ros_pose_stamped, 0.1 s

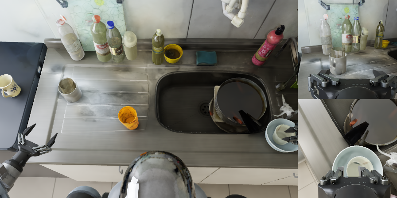R 313 -523 254, 19 16 -97, 87 -48 10, 34. L 302 457 295, 90 -35 -26, -36 -93 -1, 103. Camera -1 3 1209, 44 4 -90, 4 -100 -3
right_pose: {position: {x: 0.3132, y: -0.5231, z: 0.2538}, orientation: {x: -0.850, y: -0.511, z: -0.125, w: 0.019}}
right_gripper: {position: 0.0342}
left_pose: {position: {x: 0.3024, y: 0.4567, z: 0.2954}, orientation: {x: 0.780, y: -0.150, z: 0.598, w: 0.108}}
left_gripper: {position: 0.1032}

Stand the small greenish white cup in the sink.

right_pose: {position: {x: 0.3092, y: -0.5252, z: 0.2197}, orientation: {x: -0.851, y: -0.510, z: -0.120, w: 0.036}}
right_gripper: {position: 0.0337}
